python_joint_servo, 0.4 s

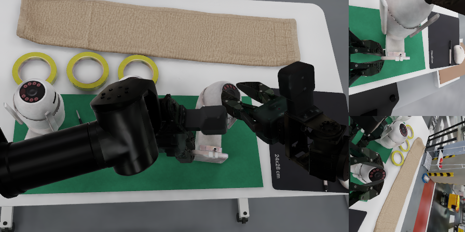R joints -45 -88 63 -133 -86 21 -22, 453 -235 202, 70 33 -64, 44 -90 1, 33. L joints -52 8 -74 -95 4 64 -51, 358 -166 56, -8 -46 -88, -99 13 2, 10. Camera 152 -3 851, 35 -15 -93, -5 -99 14
right.servo_j([-0.782, -1.539, 1.094, -2.327, -1.505, 0.368, -0.377])
right.gripper.move(0.033)
left.servo_j([-0.908, 0.135, -1.296, -1.659, 0.072, 1.113, -0.884])
left.gripper.move(0.010)

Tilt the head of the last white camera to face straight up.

right.servo_j([-0.776, -1.505, 1.101, -2.331, -1.498, 0.377, -0.413])
left.gripper.move(0.000)
